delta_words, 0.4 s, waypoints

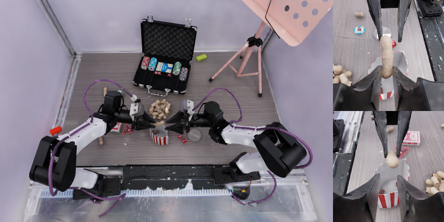R 4 794 362, -100 7 2, 2 4 100, 27. L -62 799 370, 98 21 -4, -4 -2 -100, 18. Camera 955, 0 88 47, 100 0 0

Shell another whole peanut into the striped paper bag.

R left 21 up 8 away 7 tipaway 1 cw 1 tipleft 1 close 1 L close 4
